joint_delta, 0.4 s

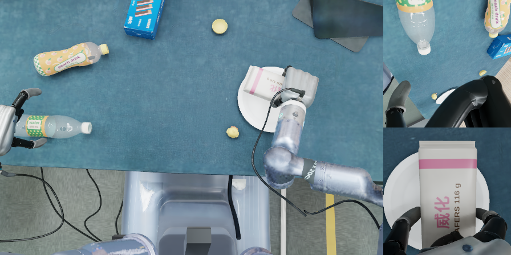R joints 41 -106 30 -96 -18 89 -70, 420 -198 67, 15 19 -97, 95 -31 8, 73, tips 5 82 132, -3 143 143, -12 77 84, -30 81 77, -49 79 77. L joints -2 -67 3 -90 96 90 2, 266 396 181, 39 -53 -75, 90 8 42, 101, tips 7 63 137, 13 155 141, 24 86 75, 39 85 65, 53 88 52. Camera 146 13 849, 19 3 -98, 9 -100 -1

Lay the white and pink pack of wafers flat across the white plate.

R488477476561476463533479i500501500
